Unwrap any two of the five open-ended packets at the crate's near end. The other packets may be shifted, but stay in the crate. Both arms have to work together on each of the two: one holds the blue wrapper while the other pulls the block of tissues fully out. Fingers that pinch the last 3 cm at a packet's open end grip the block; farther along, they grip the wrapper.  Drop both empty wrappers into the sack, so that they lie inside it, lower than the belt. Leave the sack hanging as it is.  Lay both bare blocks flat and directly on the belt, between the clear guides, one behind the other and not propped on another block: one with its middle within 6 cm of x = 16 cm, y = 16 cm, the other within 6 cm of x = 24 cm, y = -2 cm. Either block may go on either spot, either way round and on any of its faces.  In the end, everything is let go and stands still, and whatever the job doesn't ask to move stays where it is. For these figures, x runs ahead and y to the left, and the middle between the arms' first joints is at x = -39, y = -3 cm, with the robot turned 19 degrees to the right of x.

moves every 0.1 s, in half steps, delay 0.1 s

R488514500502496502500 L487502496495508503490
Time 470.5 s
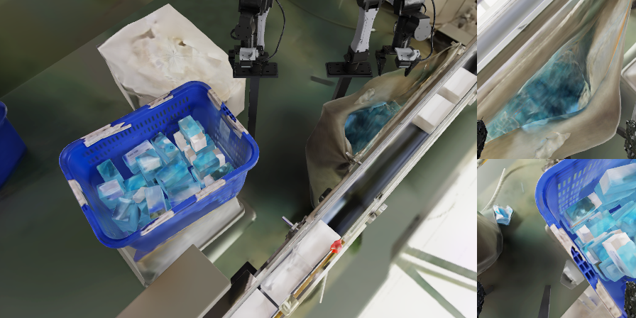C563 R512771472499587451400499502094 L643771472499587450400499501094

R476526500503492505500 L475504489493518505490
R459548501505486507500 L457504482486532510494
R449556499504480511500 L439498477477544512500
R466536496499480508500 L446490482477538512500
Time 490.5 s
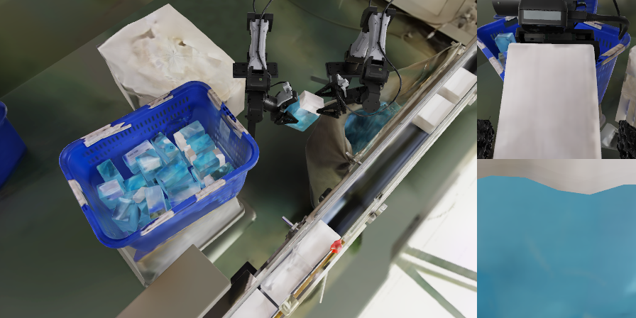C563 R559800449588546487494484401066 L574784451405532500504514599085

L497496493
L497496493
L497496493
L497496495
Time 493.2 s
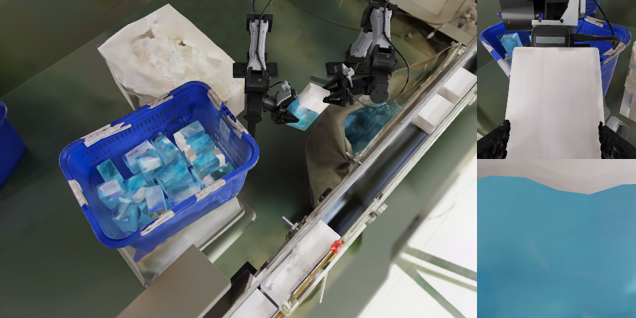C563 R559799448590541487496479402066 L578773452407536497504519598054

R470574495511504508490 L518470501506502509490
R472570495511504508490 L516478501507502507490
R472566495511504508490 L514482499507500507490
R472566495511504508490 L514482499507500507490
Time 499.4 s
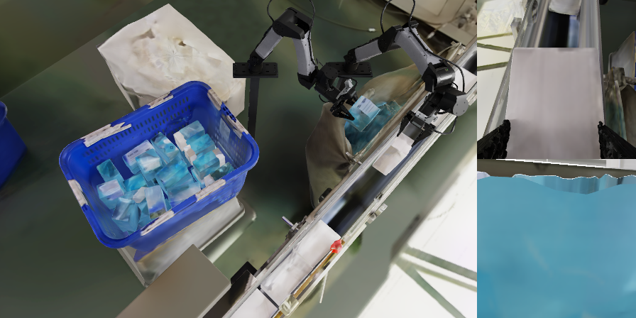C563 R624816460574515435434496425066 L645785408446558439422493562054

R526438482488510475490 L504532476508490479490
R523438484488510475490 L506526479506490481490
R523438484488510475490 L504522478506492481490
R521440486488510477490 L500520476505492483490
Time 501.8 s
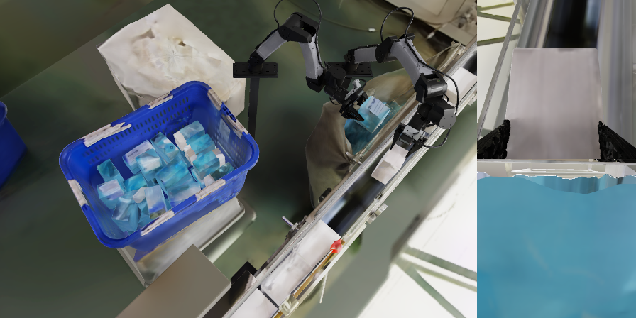C563 R631810455571503429429500429066 L642794402459571443419500558054

hold
R500498500500500500516 L500502502502500502514
R500498500500500500516 L500502502502500502511
R500498500500500500515 L498502502502500502510
hold
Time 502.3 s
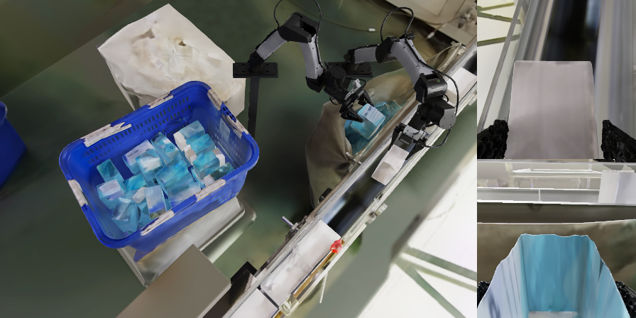C563 R631810455571503429429500429080 L642794402459571443418500558065

L497502504
L500502502
R475496516504504499500 L503478509493500507500
R452494530506508499500 L507452516486500512500
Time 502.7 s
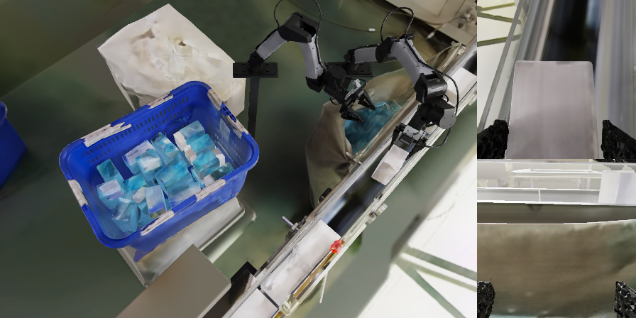C563 R631810455571503429429500429081 L642794402459571443418500558065

R427492546511510498500 L503434531479502516500
R417492552513514498500 L491408547472504519500
R417494554515514497500 L481392558466506520500
R438504538513512498500 L480400543469506515500
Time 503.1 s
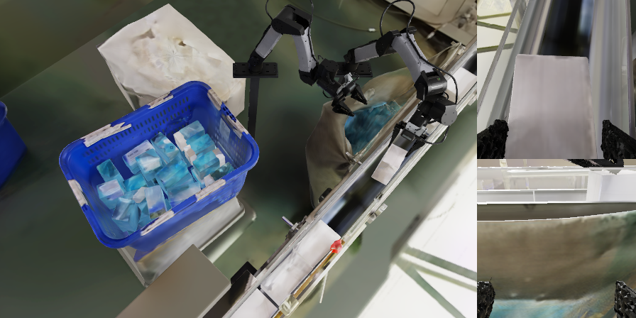C563 R622807461568504427427504432081 L642792406453565440419496558064

R431514532516514501500 L469410545467510514500
R424524529520516504500 L463422548467514516500
R406528536522518504500 L456432565468516519500
R428522528518516503500 L469428549471512513500
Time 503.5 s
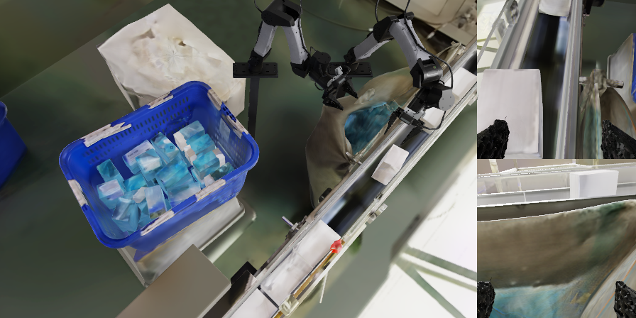C563 R612804467564506424423509436081 L636785414445554437422494562064

R427530521520516504500 L465424547468516510500
R420540518524518504500 L459428547468520510500
R401544521526520505500 L448442562472524511500
R418538514521518506500 L459448549476520508500
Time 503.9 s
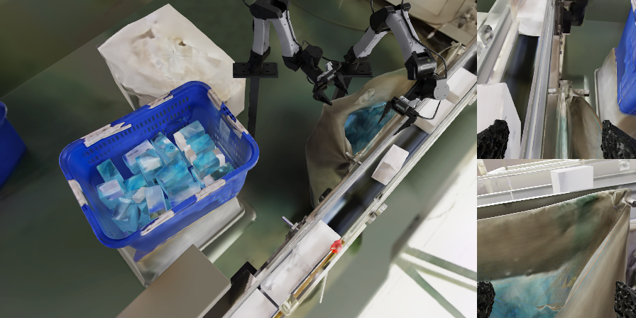C563 R601803471560510420420515442081 L630780421436544436428494569064

R416542505523520506500 L455450545475522506500
R409552500527522507500 L449456546475526504500
R392558503531526508500 L437464554477532502500
R414554505525520509500 L447464545478528500500
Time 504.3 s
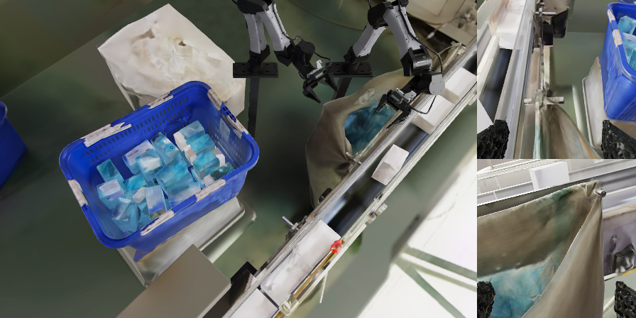C563 R590802472554514417416522450081 L625778427428536440434494575064

R414558505527520509500 L447468545478530498500
R408568502531520510500 L446474549480532496500
R394568503535524508500 L439480554480536496500
R421560508529516507500 L450484550486528497500
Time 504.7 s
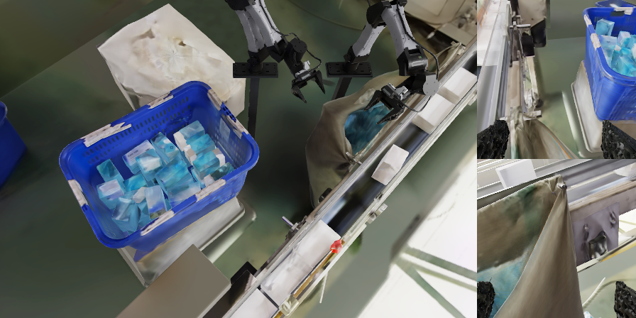C563 R577803471544520413412527462081 L617776431421532448445500584064

R426568513533514508500 L450486550488528498500
R420576514537514509500 L450490550489530496500
R404574513539518507500 L441494554489536496500
R428566515533512506500 L453490546491530496500
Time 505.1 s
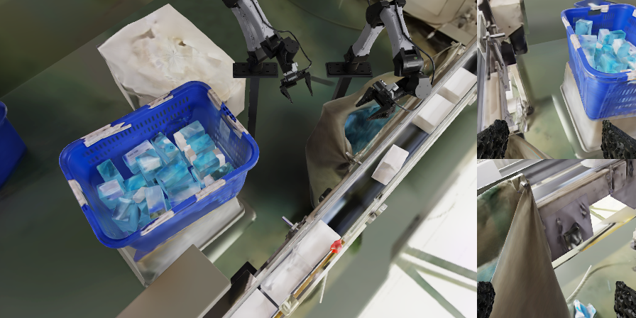C563 R564804470534527410409531474081 L610777436414531458458504590064

R434570516535510506500 L456490543490530498500
R430570516538510505500 L456496539492530499500
R412560515536516501500 L448504541494534499500
R438546515529510499500 L457504535496528499500
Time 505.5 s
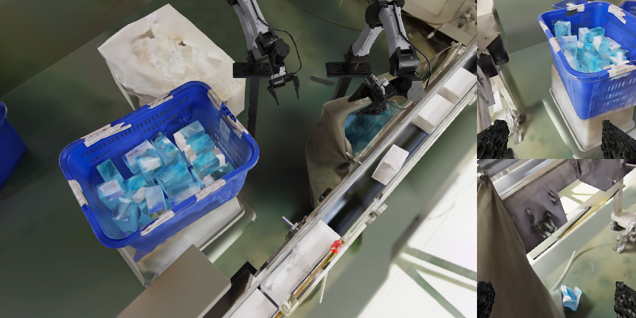C563 R550809470525538411406533488081 L602776440410530469471511595064

R446538517529506497500 L456502539496528499500
R441534512529508497500 L456500541496530499500
R423528510529514495500 L447500543496536499500
R447524511525506496500 L458500539498528500500
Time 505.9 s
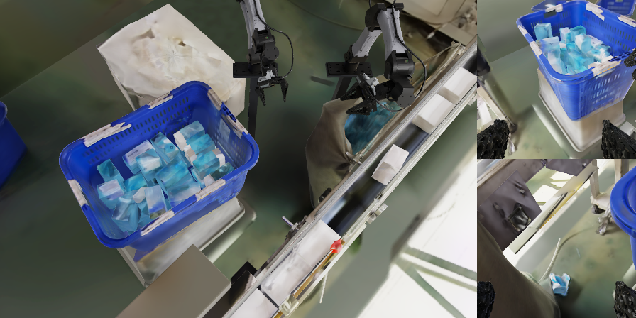C563 R538813470516548414407536503081 L595778444407531481485514598064

R453526514525502496500 L467502539500524500500
R447528513527504497500 L470500539500522500500
R429530511529510497500 L467498537500522500500
R451530511525504498500 L472496531502518500500
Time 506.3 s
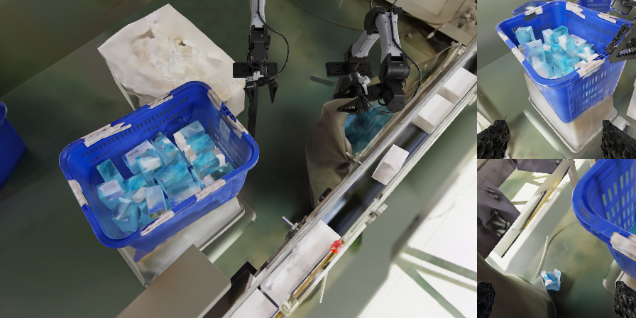C563 R525813470508554416409538516081 L589779447406533491497517598064

R455534512527502497500 L485496526504512501500
R447532511527504495500 L496492520504508503500
R427528509530510493500 L499492514506504503500
R450520507521504496500 L499492514506504503500
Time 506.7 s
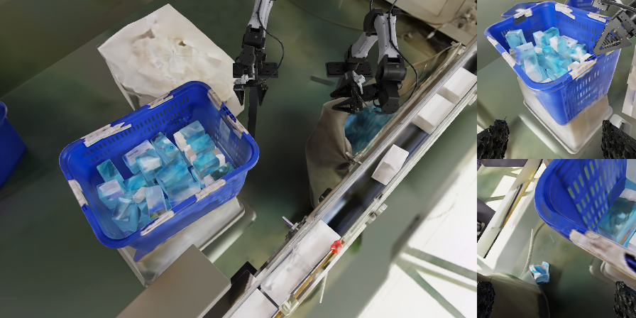C563 R514815471502563423412537529081 L587779449406533496502519598064

R453526510523502494500 L500492512506504503500
R449530513526504492500 L500494512506502503500
R427526509526510492500 L500496510506502501500
R450526509521506494500 L501498508
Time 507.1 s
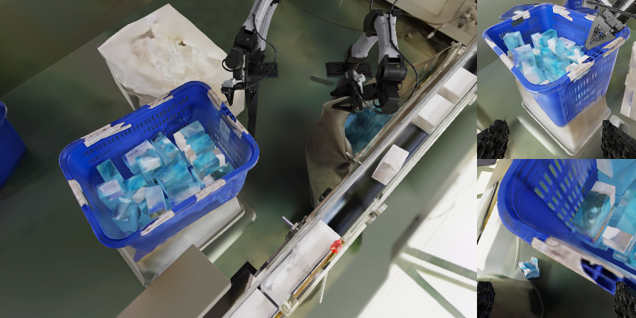C563 R502818470497571430416535540081 L587779450405533497504518598064

R453530510522504492500 L501498504
R449534511524506490500
R427536509528512491500
R449532511524508492500
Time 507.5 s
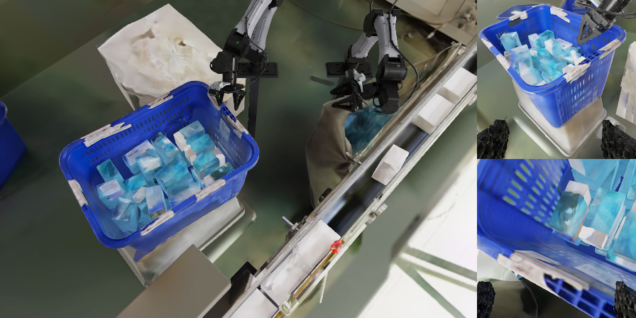C563 R490819470493577437420533550081 L587778451405532499504516599064

R451538511524510492500
R445546514528512491500
R426556513532518492500
R444548516528514493500
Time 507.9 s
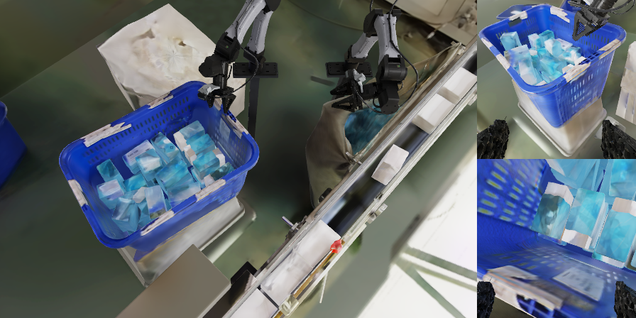C563 R480822469491582444425531558081 L587778451405532499504516599064

R452558516528514493500
R453568514530518491500
R441582510534522490500
R457570515528518491500
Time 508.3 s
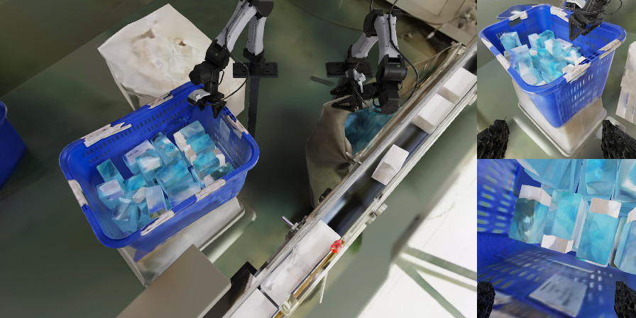C563 R471828467488587453430526566081 L587778451405532499504516599064

R467574514526520492500
R474582511526520492500
R469600503528524491500
R477584504523518494500
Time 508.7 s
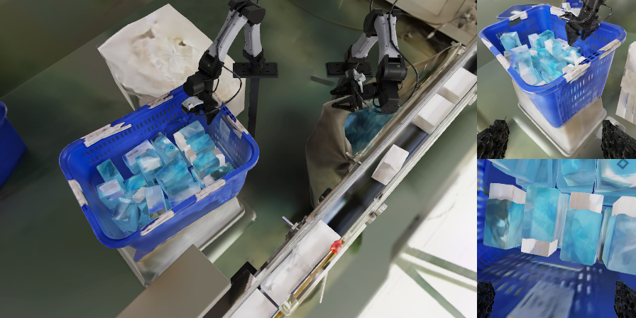C563 R465838467487592464436520574081 L587778451405532499504516599064

R480582500521516496500
R484578497519512497500
R487584492521510496500
R494582499521508494500
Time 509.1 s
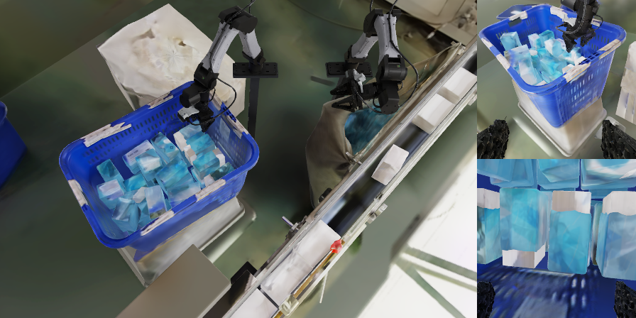C563 R460848465486595472443515580081 L587778451405532499504516599064

R499564504517508495500
R503554507515504497500
R506552509515502497500
R509554508515500495500
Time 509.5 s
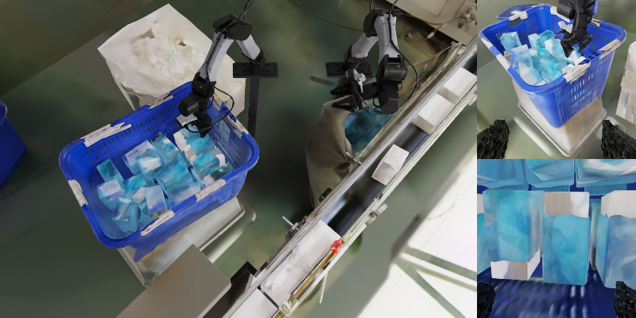C563 R459855463486596477445512583081 L587778451405532499504516599064

R510552510515500495500
R510548512515500495500
R512546512513500494500
R512548512513500494500
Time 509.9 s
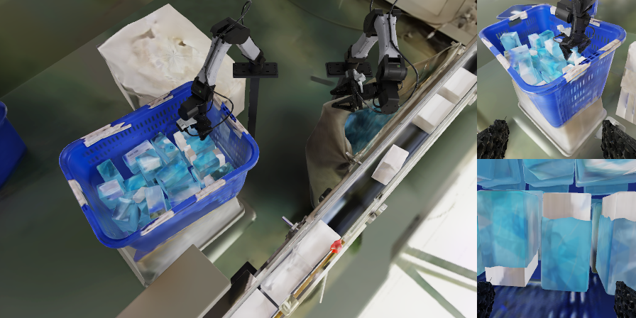C563 R458858462486597479445511583081 L587778451405532499504516599064

R514548515513500494500
R513544517513500494500
R513536517513500494500
R513532517513500496500
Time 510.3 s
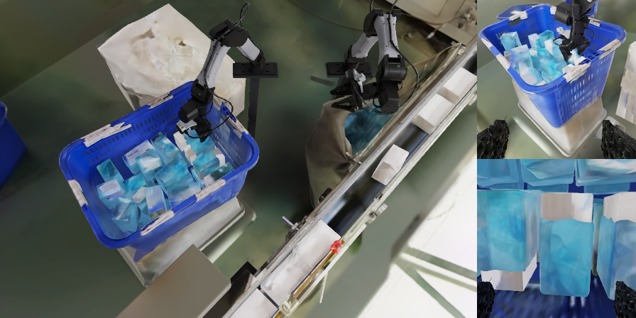C563 R458861462487597479444510583081 L587778451405532499504516599064

R515532517513502496500
R517534519513500494500
R516534521513500494500
R514528521511500494500
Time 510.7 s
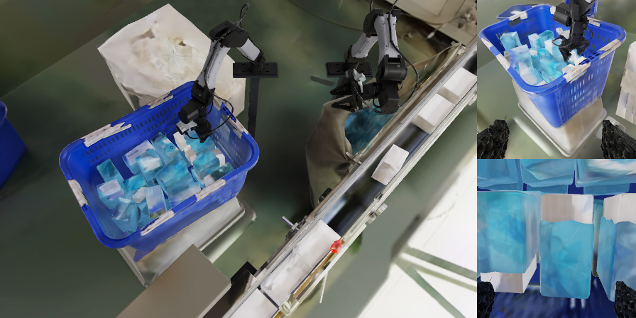C563 R458862462487597481444509583081 L587778451405532499504516599064

R511518516509500496500
R510508512505500497500
R508506510
R508506510
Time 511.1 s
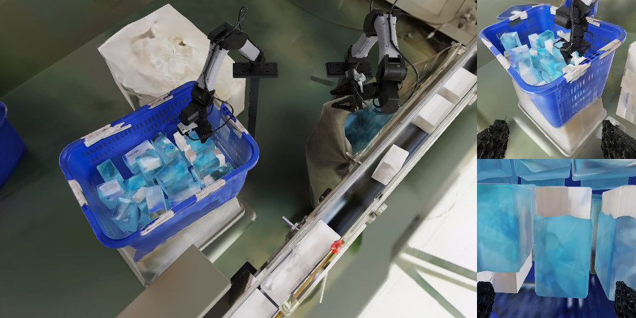C563 R459864463487598483445507583081 L587778451405532499504516599064

R507504507
R507504507
R507504507
R507504507
R505504505
R504502503
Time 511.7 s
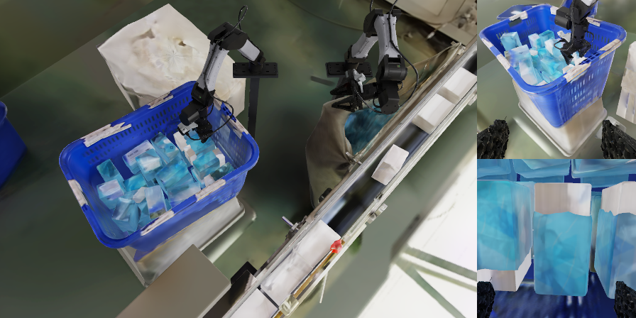C563 R459864463488598484445507583081 L587778451405532499504516599064

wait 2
R508522503505500497500
R517546509509498494500
R522572512516496489500
R522584512518496489500
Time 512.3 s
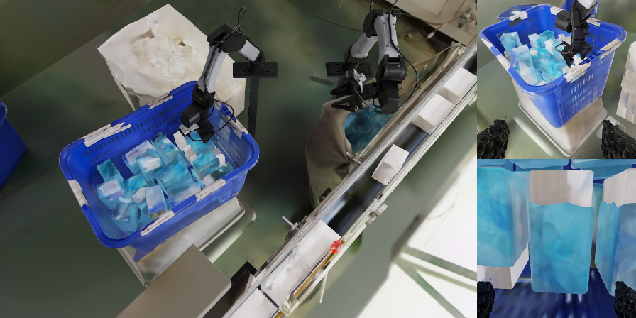C563 R461869465491599487444505583081 L587778451405532499504516599064

R509560504511498494500
R496542491507498497500
R481532480502500500500
R480538478502500500500
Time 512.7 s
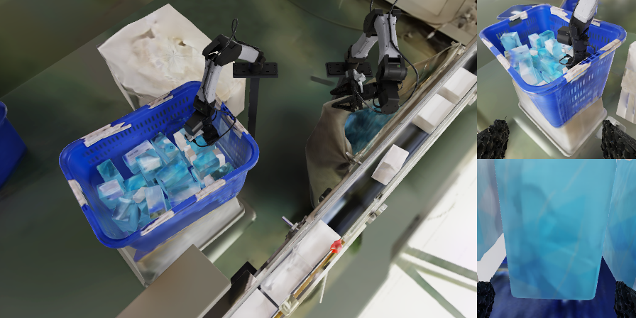C563 R466881469498600497443502582081 L587778451405532499504516599064

R486540487
R488536490502500500500
R484526485500500502500
R480512478
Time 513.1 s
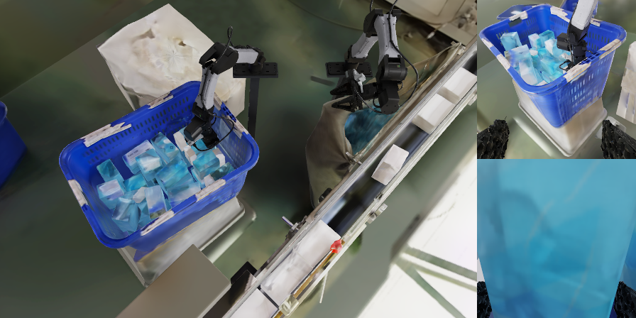C563 R467888469501600501443500583081 L587778451405532499504516599064

R479508480497500504500
R481508480
R483514483
R486516487500500502500
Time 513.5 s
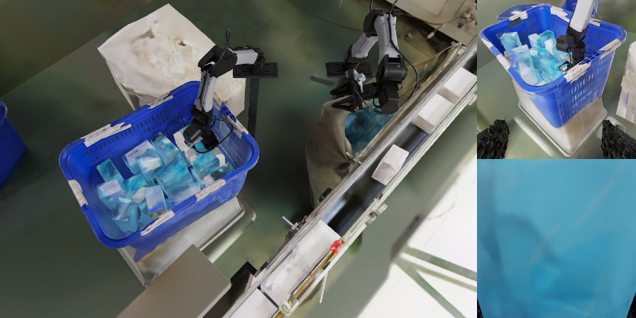C563 R466891468502600501443500583081 L587778451405532499504516599064

R486516487
R483512483
R484504485
R483500483
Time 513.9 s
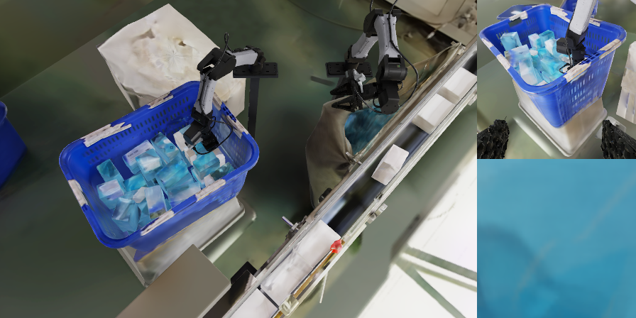C563 R466893469503600503443499582081 L587778451405532499504516599064

R483498483
R483498483
R485498483
R486498485
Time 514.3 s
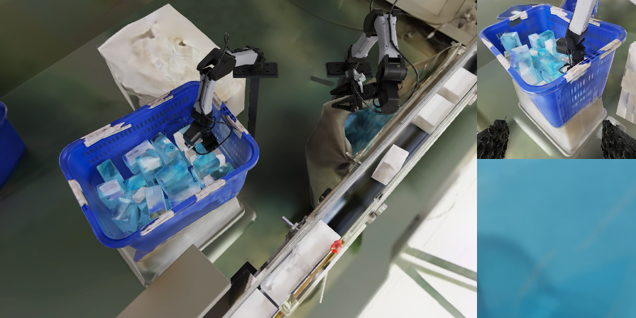C563 R465893468502600502443499582081 L587778451405532499504516599064

R492500490
R493500495
R496500497
R496500497
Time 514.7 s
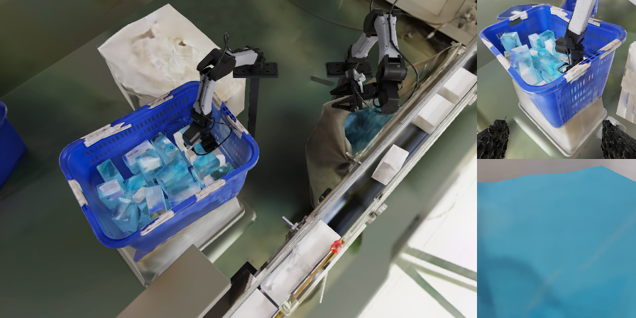C563 R464893467501600501443499582081 L587778451405532499504516599064

hold
hold
hold
hold
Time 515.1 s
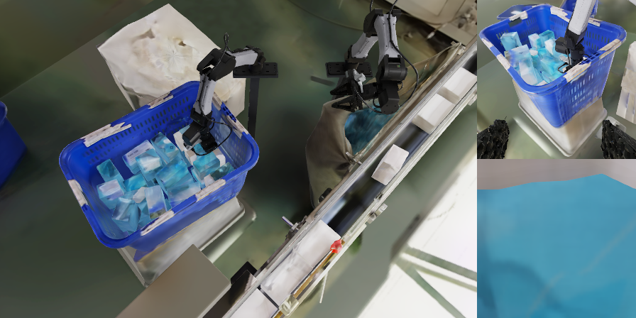C563 R464893467501600501443500582081 L587778451405532499504516599064

R500500500500500500460 L500502500500500500520
R500500500500500500460 L500500500500500500520
R500500502500500498460 L500500500500500500511
R502500500500500498460
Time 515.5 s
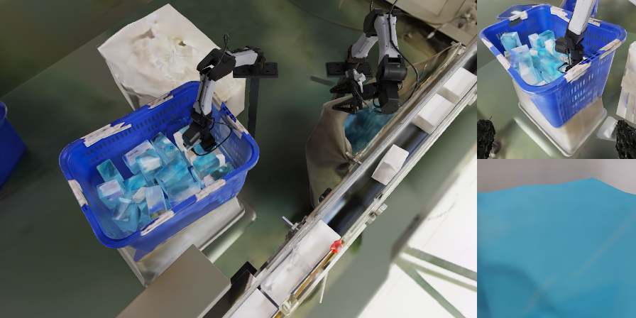C563 R464893467500600501443499582067 L587778451405532499504516599084

R502500500500500498460
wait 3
R502472502498500502490
R502444502493500505490
R502414502488500508490
R498388498483500513490
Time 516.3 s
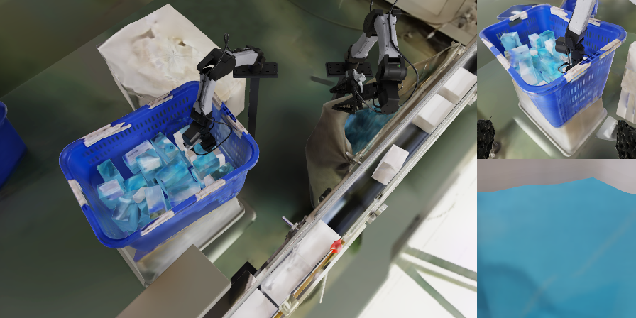C563 R465892468500600501443499582067 L587778451405532499504516599084

R490372486479498516490
R487396483481498515490
R494404489482492511490
R501406496482486507490
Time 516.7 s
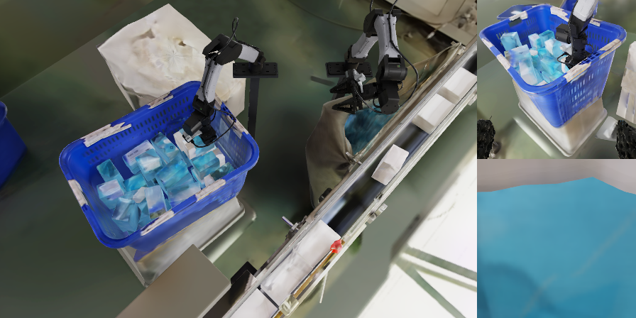C563 R464878466494600493443502582067 L587778451405532499504516599084

R508392499481480505490
R503408494483484505490
R503406494481476503490
R510408500480466498490
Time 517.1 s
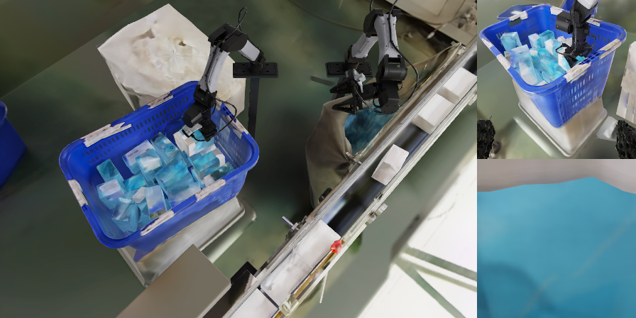C563 R464866465492599486437506578067 L587778451405532499504516599084

R515422507485468495490
R516408503480462496490
R518400499478456496490
R517416497480464496490
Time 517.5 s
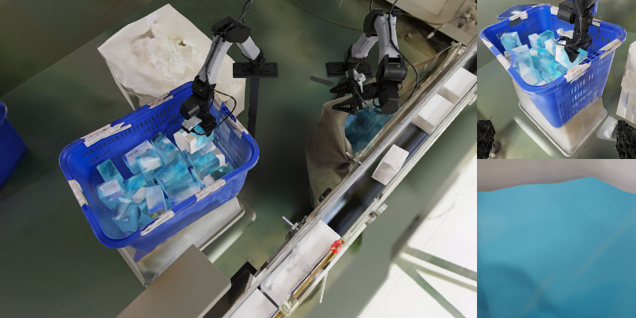C563 R465857466497598480427512567067 L587778451405532499504516599084

R514404492476460498490
R513392486474456497490
R509404485476464500490
R511392484472460499490
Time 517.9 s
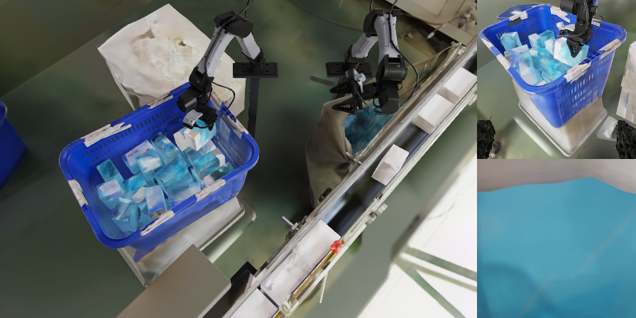C563 R466849466505596474417519553067 L587778451405532499504516599084

R519390487470454497490
R528380489468448496490
R533374488464446496490
R547374488462444495490
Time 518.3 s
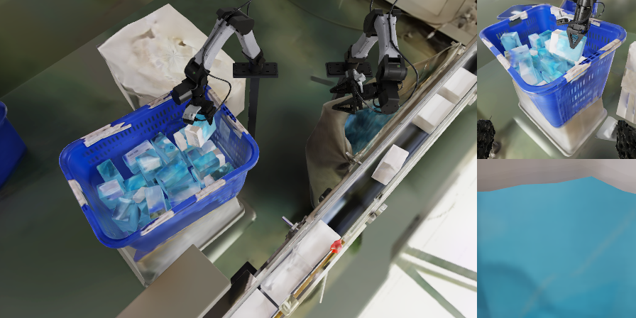C563 R467838465513594467409525534067 L587778451405532499504516599084

R555380490462442495490
R567388490463442493490
R573392489463444493490
R581398488461444493490
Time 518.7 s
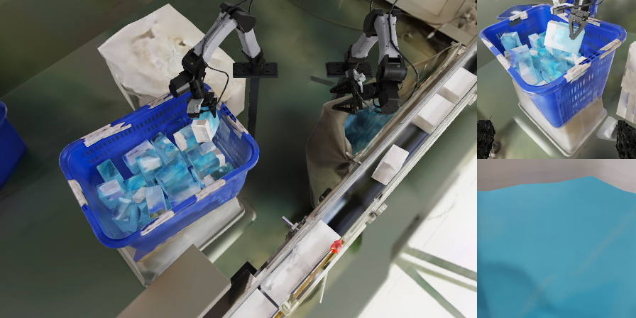C563 R472826463525589461405530507067 L587778451405532499504516599084

R588400487458444494490
R598406485456444494490
R607408481454444494490
R614416478455444492490
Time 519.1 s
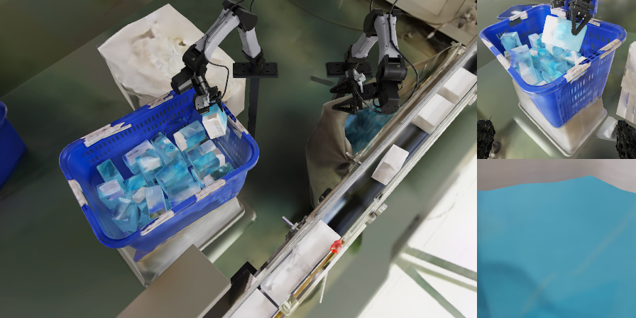C563 R481818462538583458407532481067 L587778451405532499504516599084

R617422481455446492490
R619430481455448490490
R623438486455450490490
R598448495463462489490
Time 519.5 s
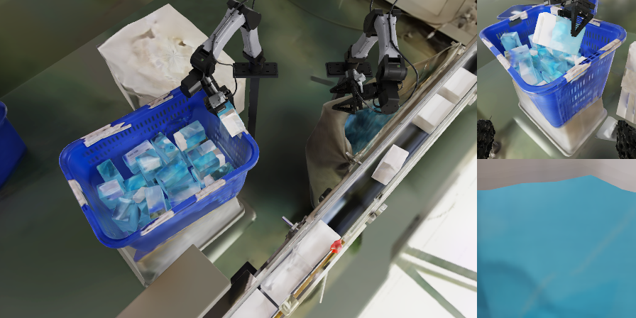C563 R495812458550576457416528453067 L587778451405532499504516599084

R598454497466462488490
R599452494463462489490
R588454496468468488490
R594452495464466487490
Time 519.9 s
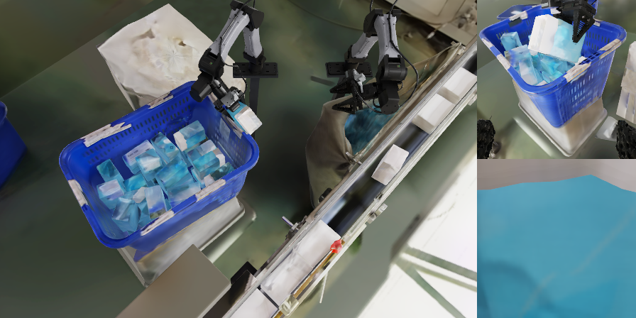C563 R507811456559570460428525436067 L587778451405532499504516599084

R595450491459464489490
R583454493465468490490
R589450492461464489490
R591450490460464487490
